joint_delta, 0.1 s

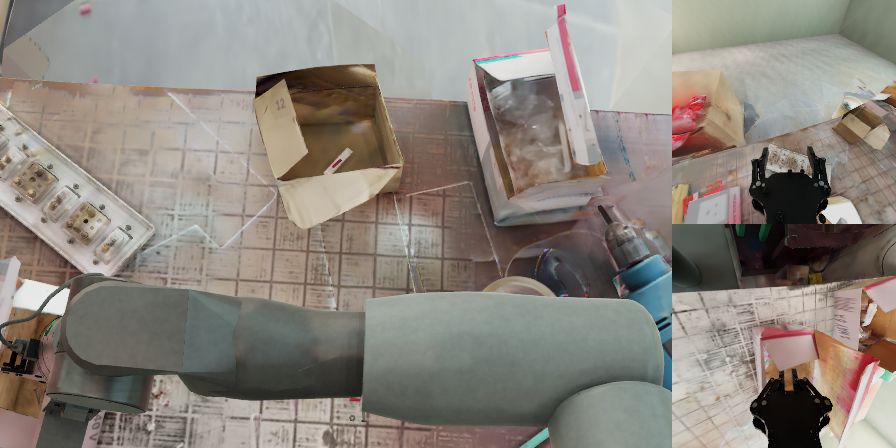R joints 72 -8 -92 -84 -18 6 66, 277 249 57, 5 41 -91, 10 91 41, 13. L joints 12 64 -22 -125 -81 54 13, 471 333 212, 80 -23 -56, -26 -96 2, 70. Camera 149 -22 949, 31 3 -95, 9 -100 0

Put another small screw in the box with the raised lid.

R519526517456511511522499
